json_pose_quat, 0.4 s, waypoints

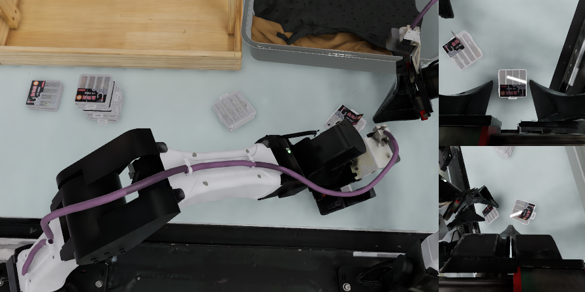R 310 -298 81, -3 80 -60, 84 -31 -44, 0. L 202 -216 21, 18 -68 -71, -97 -26 0, 87. Camera 0 -1 708, 36 1 -93, 1 -100 -1
{"right": {"position": [0.310, -0.298, 0.081], "rotation": [0.396, -0.782, -0.436, -0.205], "gripper": 0.000}, "left": {"position": [0.202, -0.216, 0.021], "rotation": [0.232, 0.734, -0.562, 0.302], "gripper": 0.087}}

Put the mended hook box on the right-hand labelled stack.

{"right": {"rotation": [0.397, -0.782, -0.434, -0.205]}, "left": {"position": [0.202, -0.216, 0.025], "rotation": [0.234, 0.733, -0.566, 0.295], "gripper": 0.053}}
